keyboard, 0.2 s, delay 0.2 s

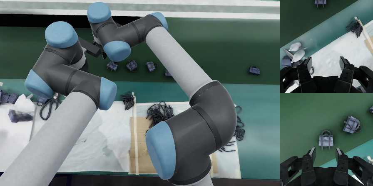R -132 899 532, 0 100 0, 85 0 -52, 42. L -204 799 373, 0 100 0, 86 0 -52, 59. Camera 988, 0 93 38, 100 0 0

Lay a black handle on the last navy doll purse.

-
